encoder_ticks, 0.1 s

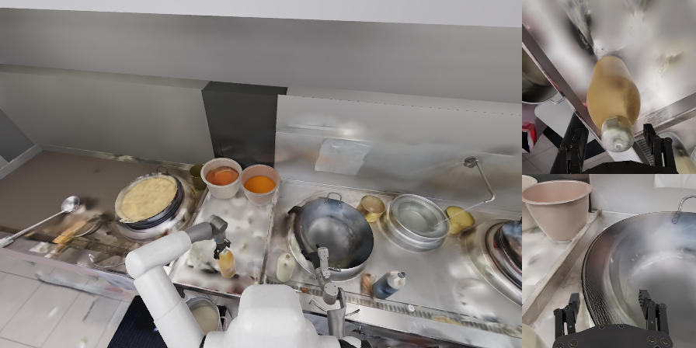R joints -21 10 2 -120 8 25 7, 468 -221 242, 95 16 -26, 17 -99 1, 72. L joints -127 36 146 -93 148 0 62, 422 242 260, -2 2 -100, 82 -58 -3, 72. Camera -52 33 1324, 70 2 -71, 3 -100 0
1805,2159,2074,681,2137,2329,2124,72,600,2453,3709,985,3734,2053,2751,72

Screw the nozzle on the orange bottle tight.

1805,2159,2074,681,2137,2329,2124,72,596,2459,3709,983,3735,2054,2745,72
